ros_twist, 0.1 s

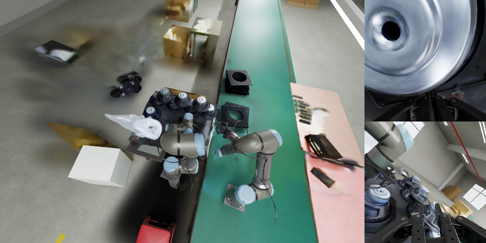R 475 53 249, 44 90 0, 68 -34 64, 23. L 336 301 40, -16 4 -99, -28 -96 0, 5. Camera -263 91 1304, 51 19 -84, 37 -93 1

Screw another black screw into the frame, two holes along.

right_twist: {linear: {x: 0.000, y: 0.000, z: 0.000}, angular: {x: -0.25, y: -0.47, z: 0.00}}
right_gripper: {position: 0.024}
left_twist: {linear: {x: 0.000, y: 0.000, z: 0.000}, angular: {x: 0.00, y: 0.00, z: 0.00}}
left_gripper: {position: 0.020}
